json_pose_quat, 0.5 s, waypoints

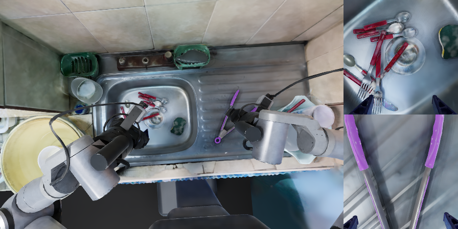R 325 -201 184, 20 -16 -97, -64 -76 0, 87. L 330 188 252, 30 -23 -93, -62 -79 0, 61. Camera 331 70 871, 5 0 -100, -7 -100 0
{"right": {"position": [0.325, -0.201, 0.184], "rotation": [0.044, 0.931, -0.341, 0.122], "gripper": 0.087}, "left": {"position": [0.330, 0.188, 0.252], "rotation": [0.063, 0.928, -0.319, 0.182], "gripper": 0.061}}

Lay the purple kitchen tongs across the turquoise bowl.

{"right": {"position": [0.329, -0.199, 0.128], "rotation": [0.043, 0.933, -0.337, 0.122], "gripper": 0.088}, "left": {"rotation": [0.062, 0.928, -0.319, 0.182], "gripper": 0.060}}
